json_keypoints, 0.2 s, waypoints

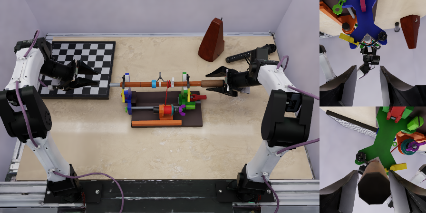R 374 -198 143, 25 72 -64, -94 2 -34, 48. L 364 232 191, 8 -70 -71, 99 0 11, 35. Camera -165 -13 957, 48 1 -88, 0 -100 -1
{"right": {"points": [344.1, -284.6, 220.2, 406.5, -198.7, 154.7, 342.4, -197.2, 131.2]}, "left": {"points": [354.3, 316.9, 275.3, 391.0, 232.4, 193.7, 336.5, 232.4, 187.6]}}

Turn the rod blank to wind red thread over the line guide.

{"right": {"points": [342.7, -287.2, 218.6, 406.6, -204.3, 150.4, 341.7, -204.2, 125.2]}, "left": {"points": [354.4, 316.7, 276.3, 391.9, 232.4, 194.7, 336.7, 232.7, 187.9]}}
